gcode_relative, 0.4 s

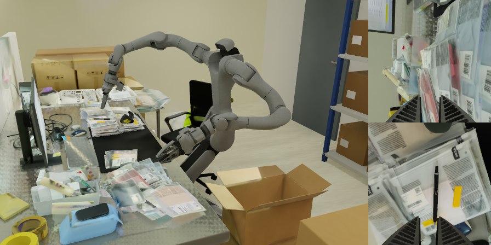R 391 -487 175, 32 -13 -94, 35 94 -1, 23. L 226 334 136, 90 -1 -44, -44 -6 -90, 25. Base. Camera 616 1715 841, -33 -88 -34, -94 35 0

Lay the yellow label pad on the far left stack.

T1 G91 G1 X-16.3 Y-28.0 Z19.3 A0.2 B-0.1 C0.1 S23.3
T2 G91 G1 X0.0 Y0.0 Z0.0 A0.0 B0.0 C0.0 S25.6
